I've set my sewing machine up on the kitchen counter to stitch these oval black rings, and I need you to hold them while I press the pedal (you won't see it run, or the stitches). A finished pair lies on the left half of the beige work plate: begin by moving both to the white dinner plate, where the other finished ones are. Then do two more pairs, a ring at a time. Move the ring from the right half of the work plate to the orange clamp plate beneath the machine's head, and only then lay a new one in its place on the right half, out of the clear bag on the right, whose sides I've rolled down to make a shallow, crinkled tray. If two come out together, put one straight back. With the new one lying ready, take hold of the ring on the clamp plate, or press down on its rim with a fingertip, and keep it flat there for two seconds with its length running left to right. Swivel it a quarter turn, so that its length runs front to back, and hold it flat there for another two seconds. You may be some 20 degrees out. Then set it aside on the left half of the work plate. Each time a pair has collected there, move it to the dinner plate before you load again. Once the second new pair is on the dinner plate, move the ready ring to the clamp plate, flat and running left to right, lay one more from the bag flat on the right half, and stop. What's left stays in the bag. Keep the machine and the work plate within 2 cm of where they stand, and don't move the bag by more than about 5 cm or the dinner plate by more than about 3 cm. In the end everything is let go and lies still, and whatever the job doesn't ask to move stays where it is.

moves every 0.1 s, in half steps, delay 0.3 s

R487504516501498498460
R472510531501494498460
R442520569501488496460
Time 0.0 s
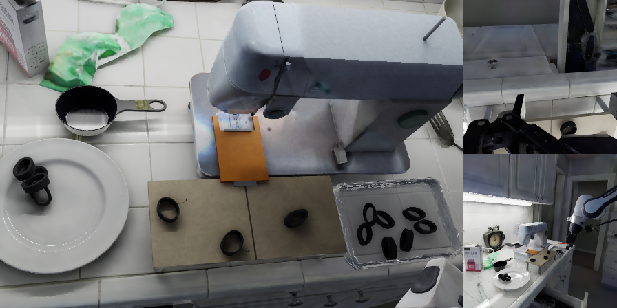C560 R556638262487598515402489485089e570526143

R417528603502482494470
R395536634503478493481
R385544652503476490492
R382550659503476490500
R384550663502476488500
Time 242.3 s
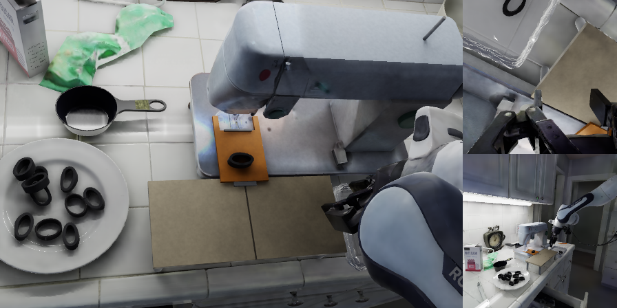C560 R583649312488596523426507433056e577540189

R552608511477448484500
R525602520482460488500
R515572523488472493500
R512546523493482497500
R514522521497488497500
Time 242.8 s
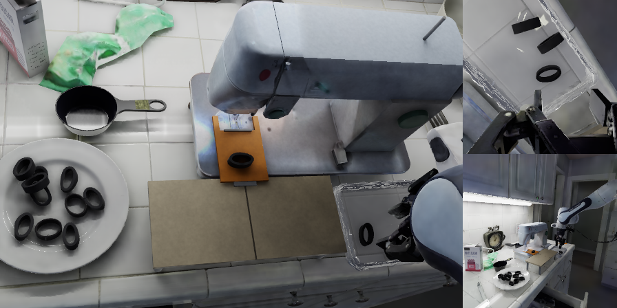C560 R603657306497600505454503411056e583545194

R516508521498490499500
R516504518498492499500
R515504517498492499500
R513506516498492499500
R513506513498492499500
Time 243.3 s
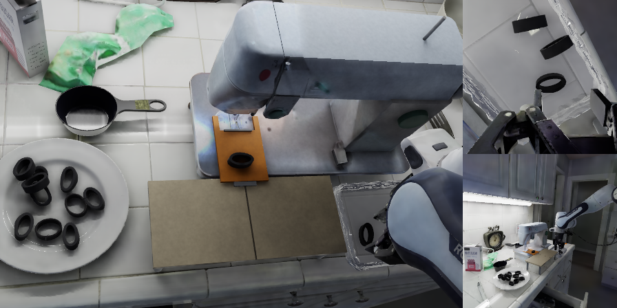C560 R603667306499600501462500408056e584550199

R511508512498494499500
R508506509
R506504505
hold
hold
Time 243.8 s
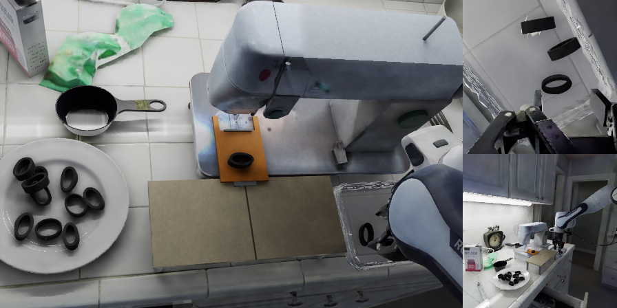C560 R605667308500600501464500407056e584551200

hold
R500498497
R498498496
R498498496
R497498497
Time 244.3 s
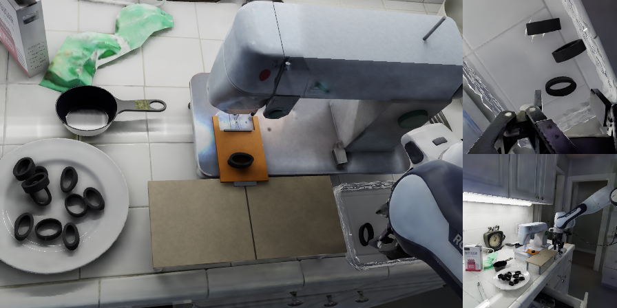C560 R605668309500600500465500406056e585552201

R497498497
R497498497
R497498497
R497512497
R497524500
R497532500
R497536503
R498540506
R499542507
R500540510
R500538510
R501528511
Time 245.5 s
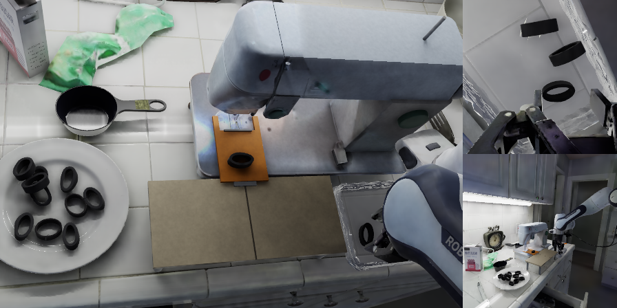C560 R605671308499600498465498406056e585554202

R502522510
R502514510
R502510510
R502510510
R502510510
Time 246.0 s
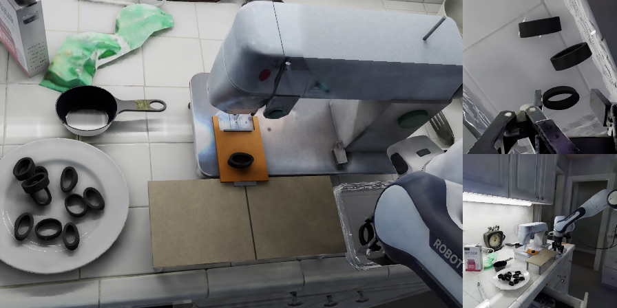C560 R605676308499600498465498406056e586556204

R502510507
R500508503
R500504500500502500460
R501502498498502499460
R501498498498502499460
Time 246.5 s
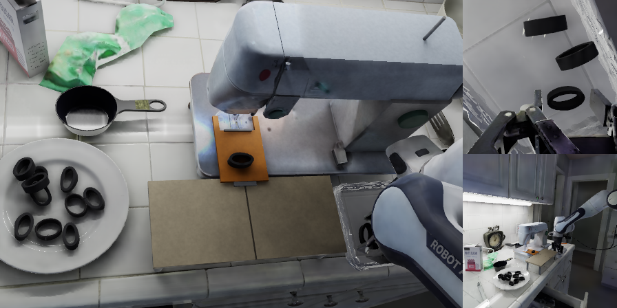C560 R605677309499600500466500406056e586556204

R500498500498502499460
R498486499498502499462
R498474499498502499462
R498448499498502499462
R498424499
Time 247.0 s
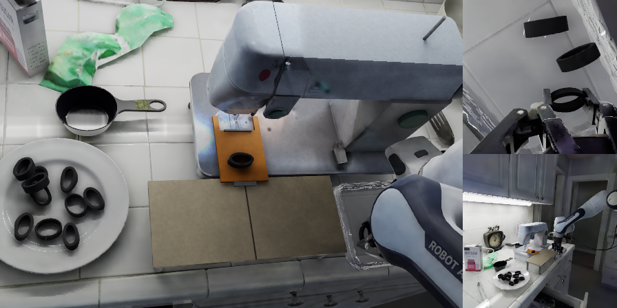C560 R605678309499600500465500406038e586556204

R498414496
R498414493
R496438492
R495462491
R492482491
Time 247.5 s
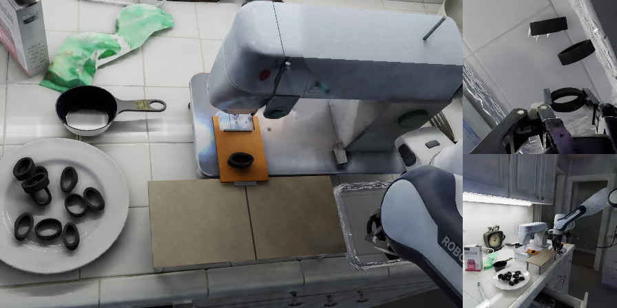C560 R606670310501600501465501406038e585554203

R492492491
R491492492
R492492494
R494492495
R494492498
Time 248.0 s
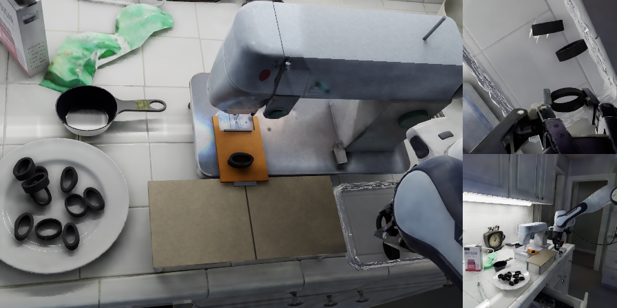C560 R606665310501600501465501406038e584552201

R496492499
R496494502
R497496500
hold
hold
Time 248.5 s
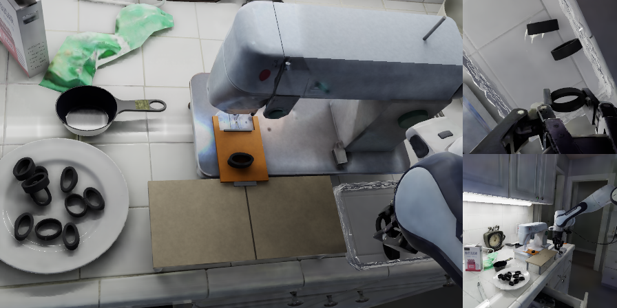C560 R605664309501600499464499407038e584551201

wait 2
R500478500
R500456500
R466426501
R430404500
R376426498
R339458496500502500490
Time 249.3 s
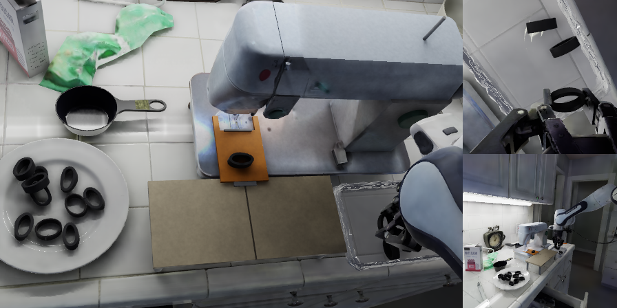C560 R605661309500600499464499407038e583550200

R327494491
R331518487
R380536486
R426542489
R475542496504504498490
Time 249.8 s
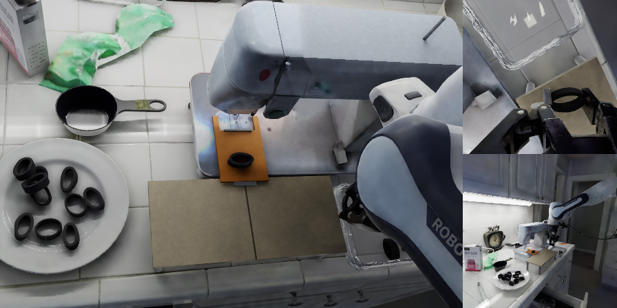C560 R579649310499600499464499407038e576546196

R502540501505504497490
R511532506505502497490
R511526509505502497490
R510520510505502497490
R510518510505502497490
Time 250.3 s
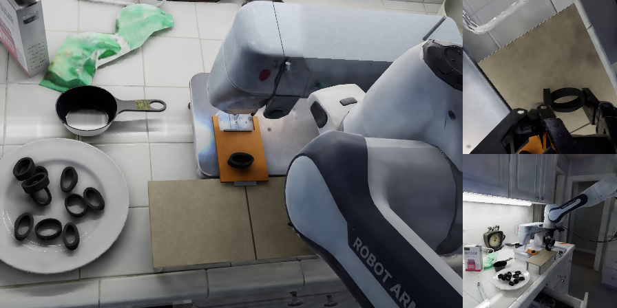C560 R565654307499600497463497407038e571546197

R510516510505500497490
R510516510505500497490
R510520510505500497490
R509522508
R506518505
